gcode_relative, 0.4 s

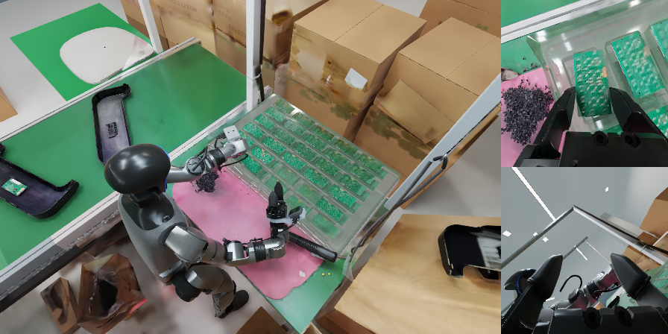R 309 -178 228, 39 49 78, 74 33 -58, 69. L 392 119 73, 20 52 -83, 93 -36 0, 48. Camera -54 -431 1000, 39 40 -83, 71 -70 0

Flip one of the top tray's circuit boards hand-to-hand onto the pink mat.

T1 G91 G1 X3.9 Y8.1 Z0.4 A0.0 B0.0 C0.0 S67.8
T2 G91 G1 X8.7 Y0.1 Z27.8 A-1.6 B-3.1 C-5.0 S37.1
